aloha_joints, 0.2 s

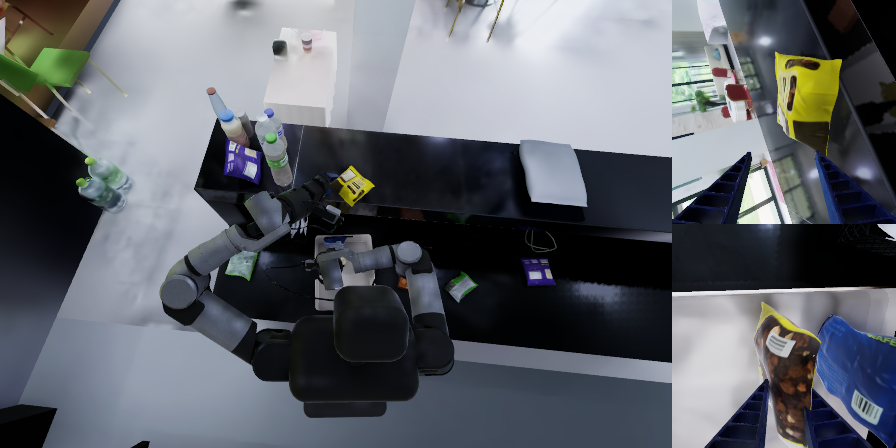R joints -87 -19 81 -100 -56 88 -78, 344 50 91, 33 3 -94, 94 3 33, 29. L joints -112 82 -74 -109 -82 -39 -21, 500 46 489, 59 -63 -50, -35 36 -86, 61. Camera 54 54 1281, 36 -2 -93, -1 -100 1
[-1.952, 1.428, -1.286, -1.895, -1.436, -0.678, -0.363, 0.59, -1.520, -0.331, 1.409, -1.739, -0.975, 1.530, -1.368, 0.28]

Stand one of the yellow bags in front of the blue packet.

[-1.952, 1.428, -1.286, -1.895, -1.436, -0.678, -0.363, 0.59, -1.515, -0.327, 1.414, -1.736, -0.969, 1.526, -1.364, 0.25]
